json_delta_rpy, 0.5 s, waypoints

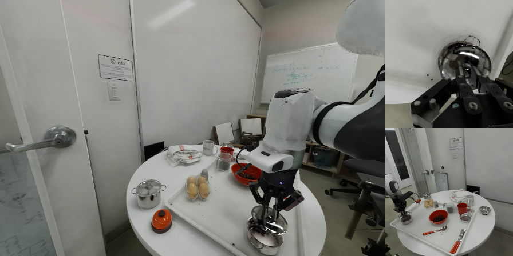R 439 221 108, 0 -2 -100, -94 -34 1, 15. Camera 414 609 436, 62 -74 -24, -76 -65 2

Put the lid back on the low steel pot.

{"arm": {"position": {"x": 4.5, "y": 2.7, "z": -41.1}, "rotation": {"roll": 1.1, "pitch": -0.1, "yaw": -0.2}, "grip": 0.00}}
